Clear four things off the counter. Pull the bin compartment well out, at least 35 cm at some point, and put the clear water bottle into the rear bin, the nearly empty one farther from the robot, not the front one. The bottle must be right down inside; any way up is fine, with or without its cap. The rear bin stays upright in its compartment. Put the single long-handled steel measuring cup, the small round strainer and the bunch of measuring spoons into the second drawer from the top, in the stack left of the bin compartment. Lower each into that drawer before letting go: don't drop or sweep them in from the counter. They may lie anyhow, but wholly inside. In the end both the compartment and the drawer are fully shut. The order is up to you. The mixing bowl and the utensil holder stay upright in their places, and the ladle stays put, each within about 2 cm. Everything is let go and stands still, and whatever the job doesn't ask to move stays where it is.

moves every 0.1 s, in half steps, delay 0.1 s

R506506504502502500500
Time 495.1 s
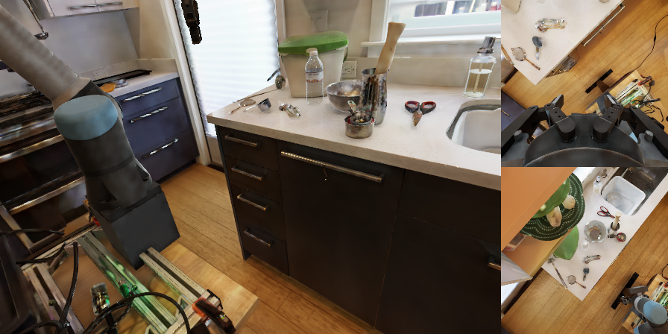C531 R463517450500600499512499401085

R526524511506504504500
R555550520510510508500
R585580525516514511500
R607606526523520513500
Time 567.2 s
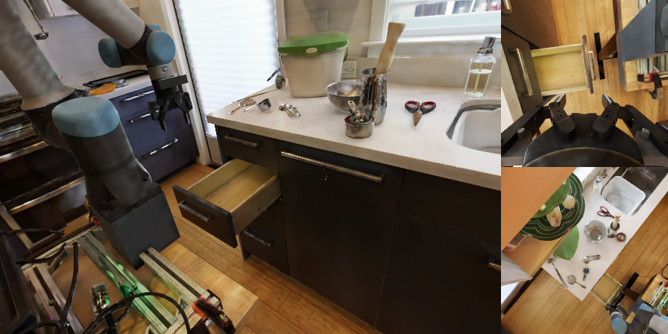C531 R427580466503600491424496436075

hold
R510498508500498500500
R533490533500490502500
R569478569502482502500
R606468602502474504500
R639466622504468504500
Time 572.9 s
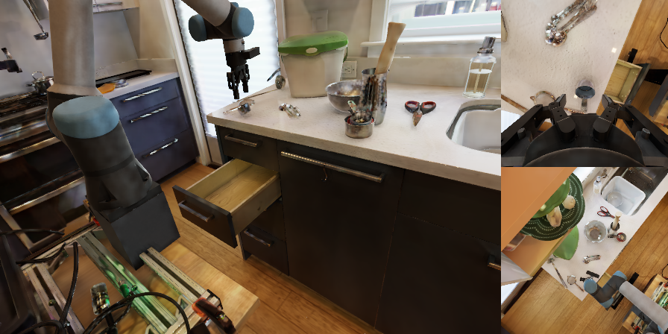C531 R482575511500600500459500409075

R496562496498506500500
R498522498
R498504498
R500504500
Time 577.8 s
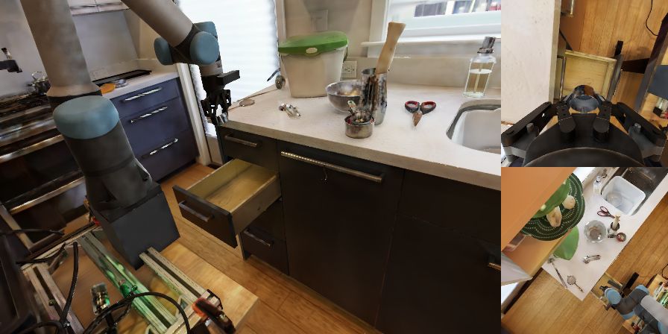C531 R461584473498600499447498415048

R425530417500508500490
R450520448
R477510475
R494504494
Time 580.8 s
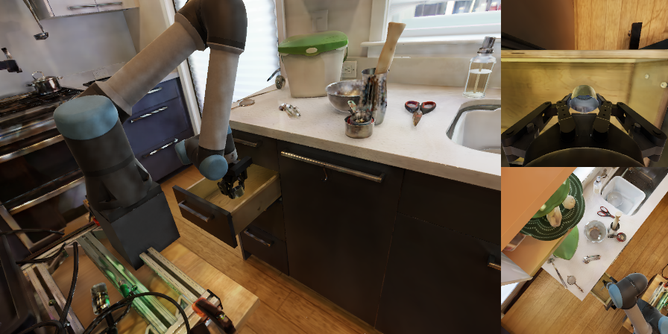C531 R466656464505600506435508425048

R502504500
hold
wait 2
R510504510502500496490
R519506517506500494490
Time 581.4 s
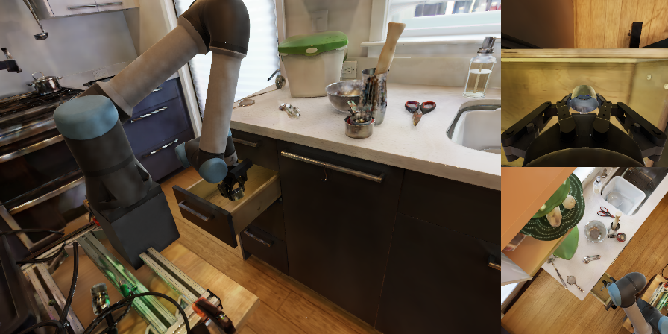C531 R467657464505600507435508425048

R523508523508500494490
R523508523508500496490
R517506517
R519506515504500496490
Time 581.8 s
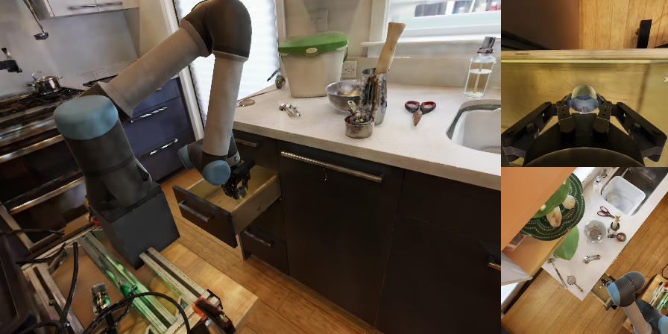C531 R470658467509599511435514425048

R519508517506500494490
R525508523508500494490
R523508523508500494490
R517506517504500496490
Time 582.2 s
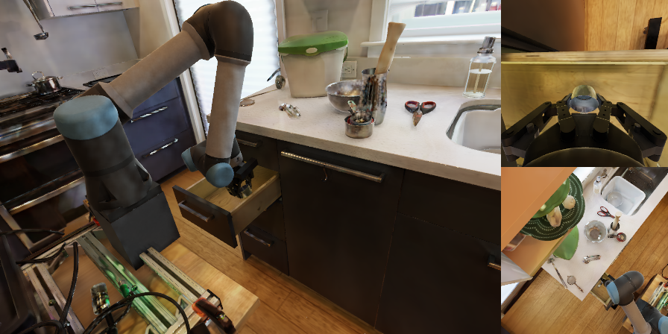C531 R474659471512598514435519426048

R515510515504500496490
R517512517504500498490
R515514517
R513512513502500498490
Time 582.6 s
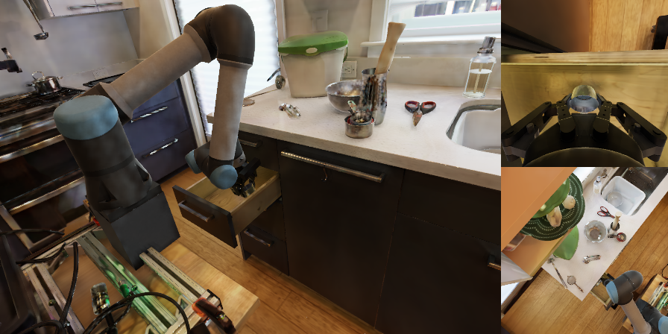C531 R478661474514598517436522427048

R506508508
R504506506502500498490
R500504504502500498514
R500504502502500500512
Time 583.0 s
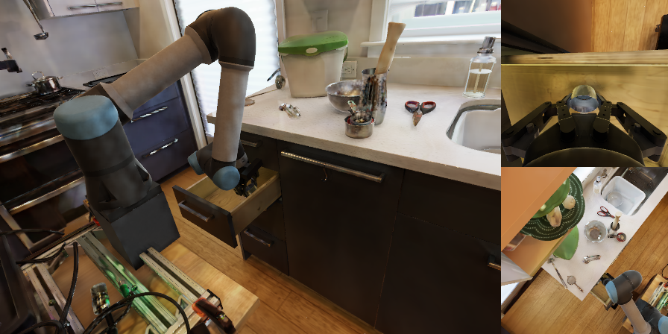C531 R479662475516597518436524427048

R500502500500500500512
R498502500500500500508
R498496500
R498490500
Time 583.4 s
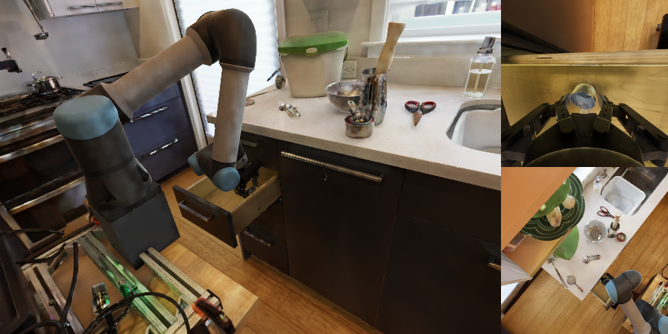C531 R479662475516597518436524427060

R496480498
R494472496
R494466494
R494464494
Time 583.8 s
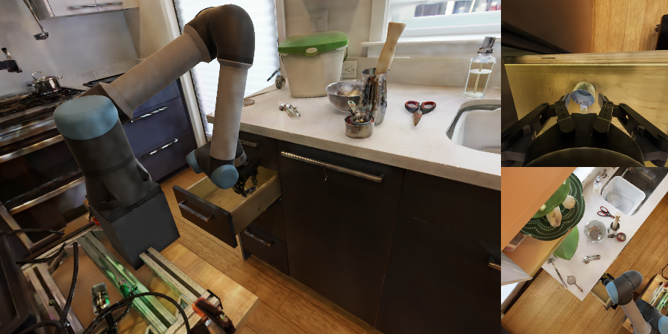C531 R479659475516597518436524427060

R496464494
R496476496
R494484492498500502468
R490490488496500502468
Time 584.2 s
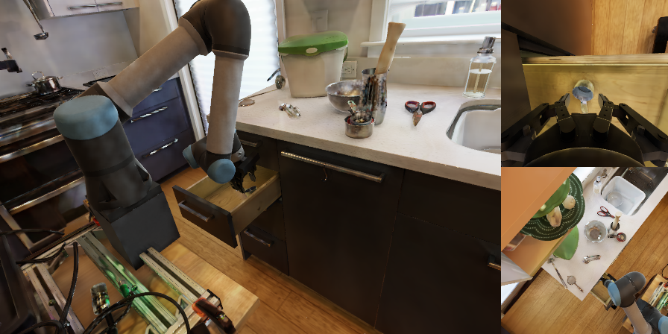C531 R478654474516597518436524427060

R487486487496500504469
R488488488496500502484
R490488490
R490492490498500502500
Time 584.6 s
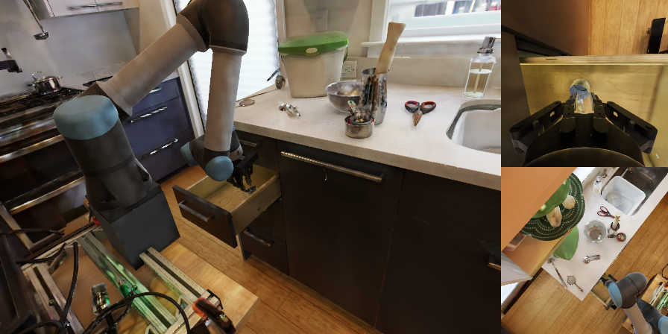C531 R476653472514598516435521427028

R492492490
R492492492498500502500
R494492492
R494492494496500502500
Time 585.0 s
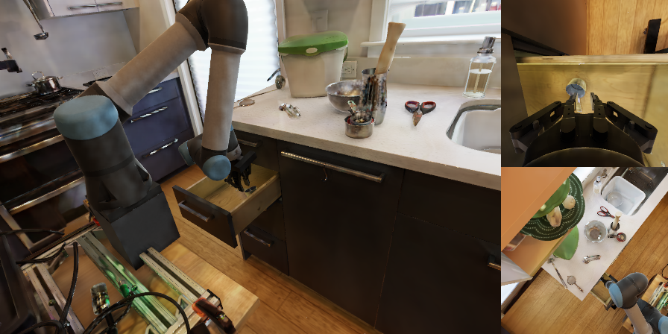C531 R474652470513598515435520426028

R494492494
R496492496
R496494496
R496494496
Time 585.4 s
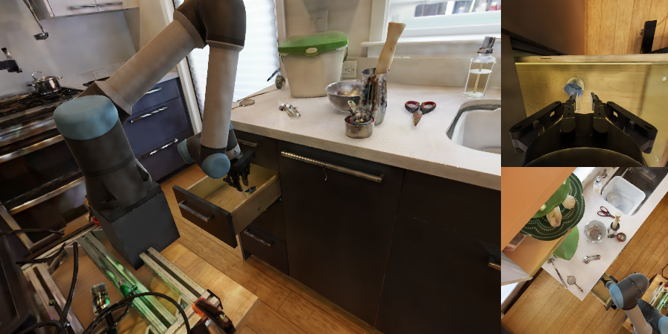C531 R473651469512598514435518426028

R496494496498500500500
R498494496
R498494496
R498494496500500502500
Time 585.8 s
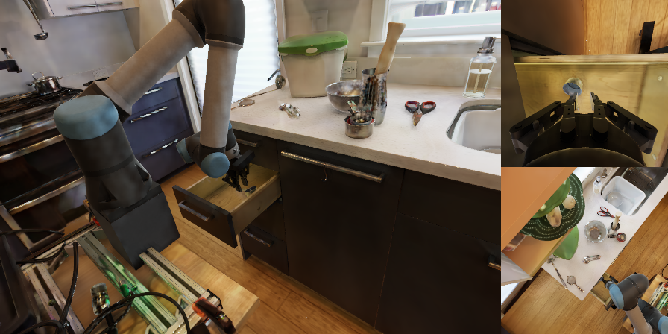C531 R472650469512599513435517426028

R498494496
R498494496
R496494496
R496494496498500500500
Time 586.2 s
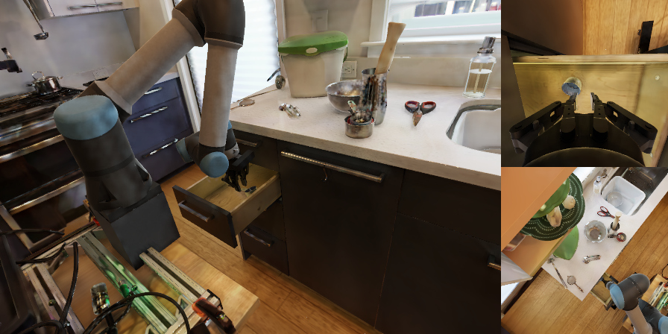C531 R471650468511599513435517426028

R498494496
R498496496
R500496498
hold
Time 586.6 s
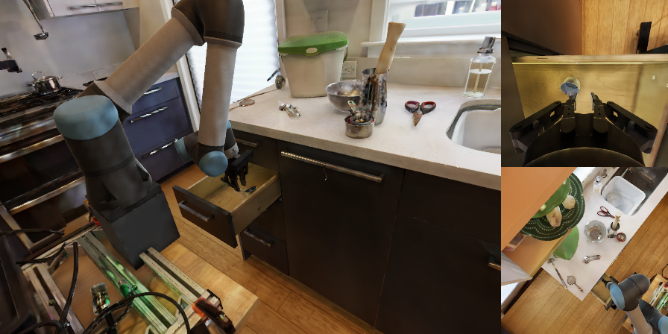C531 R471649467510599512435516426028

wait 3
R500492500
R504474502498504500500
R506448502496508500500
R508420502494512500500
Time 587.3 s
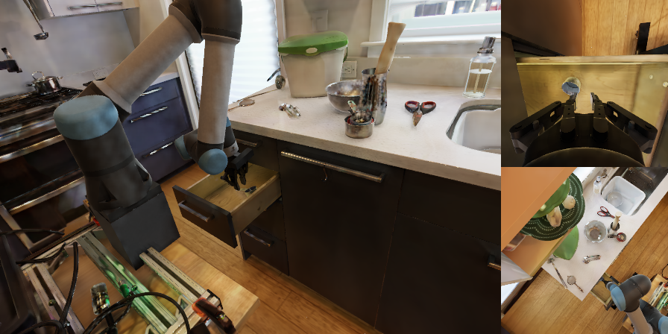C531 R471646467511599511434515427028

R502400500494516500500
R496382496494518498500
R486372489492520498500
R473368481492522496500
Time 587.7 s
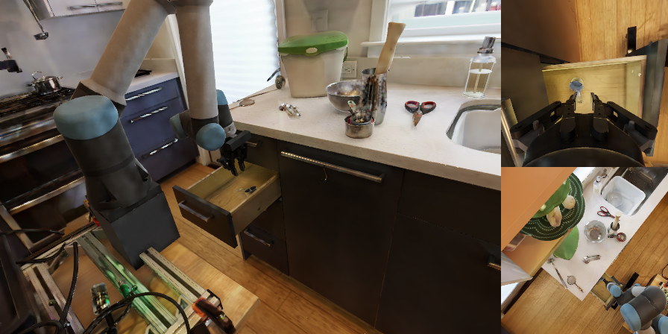C531 R472628467511599506426513433028

R463370473492522496500
R453376466494522496500
R446388460494520496500
R444404456494520496500
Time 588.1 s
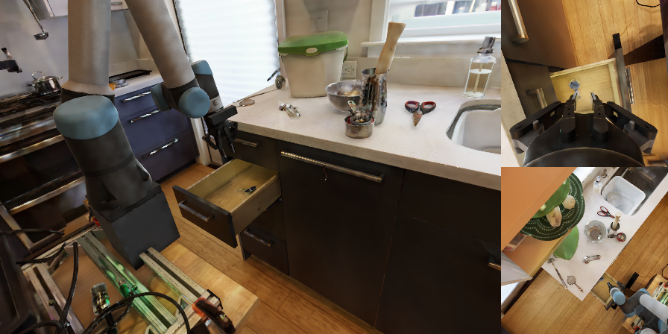C531 R465605461514599499418511444028

R446422458494518494500
R452440462496516496500
R461458470496512496500
R475476481498506498500
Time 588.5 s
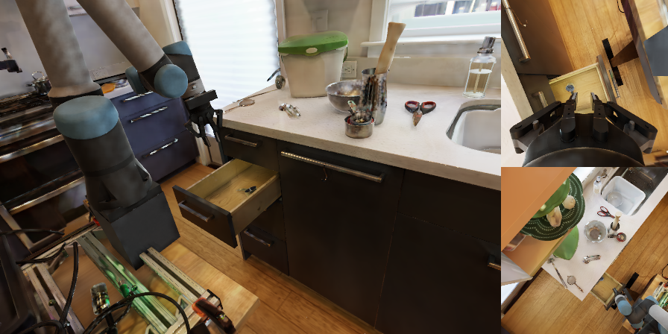C531 R456591454516599494412512453028

R488490492
R496498498
hold
hold
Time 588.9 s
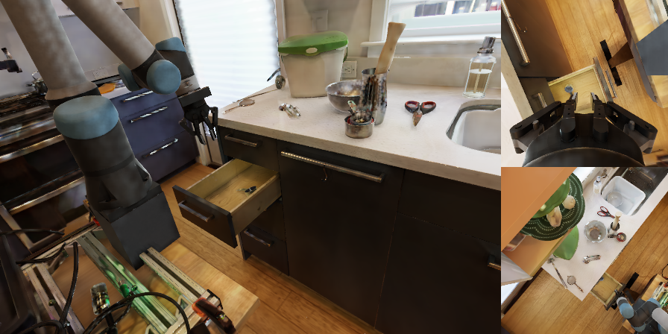C531 R454589452517598493412512455028

hold
R504500506
R521496519500502502500
R546490538502506504500
R572482557502510504500
R597478574504514506500
R616476587504516506500
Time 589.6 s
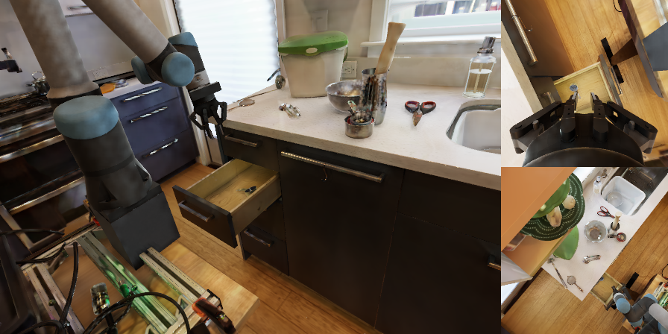C531 R463587459515599494410511458028

R630476597506518508500
R640476598504518506500
R646478600504520508500
R648482598504522508500
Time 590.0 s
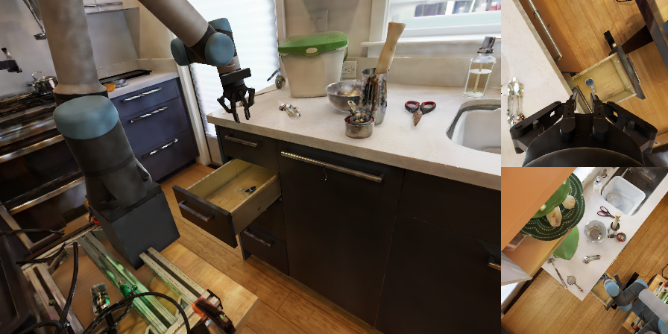C531 R486582476510599495405508469028

R646484594506522508500
R640488584506520508500
R629490577504518508500
R617494565504518508500
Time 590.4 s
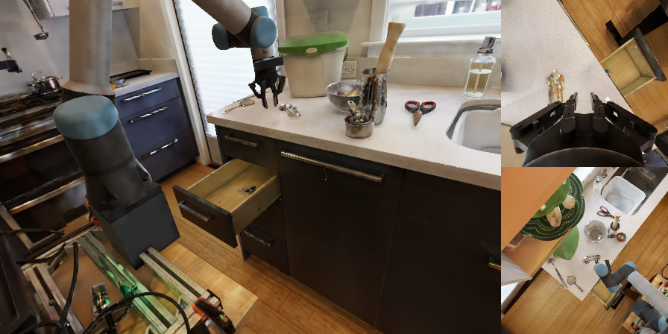C531 R512579493505600498402504481028

R600496556502516506500
R582500543502514506500
R561502532502510504500
R539502518502506502500
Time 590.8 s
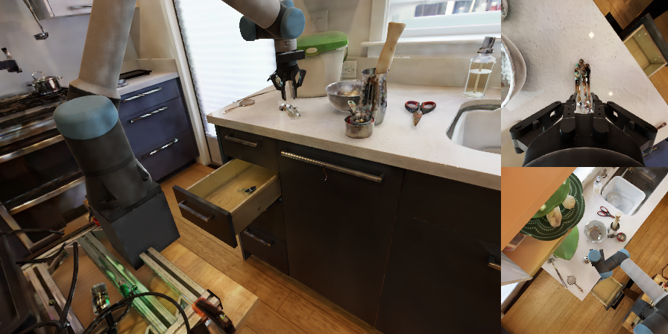C531 R529578503501600499400501490028

R518502507
R506502502
R502504500
R502504500
